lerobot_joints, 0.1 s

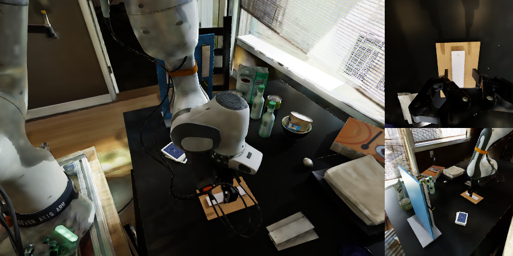R joints -4 26 -7 -146 20 172 -16, 421 -118 37, 0 0 -100, 23 97 0, 62. Camera 160 -400 626, 37 66 -65, 86 -51 -2
{"j1.pos": -4.2, "j2.pos": 26.1, "j3.pos": -7.3, "j4.pos": -145.6, "j5.pos": 19.9, "j6.pos": 171.7, "j7.pos": -15.8, "grip.pos": 70}

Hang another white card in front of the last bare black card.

{"j1.pos": -5.4, "j2.pos": 27.7, "j3.pos": -6.3, "j4.pos": -145.7, "j5.pos": 19.9, "j6.pos": 173.1, "j7.pos": -17.1, "grip.pos": 70}
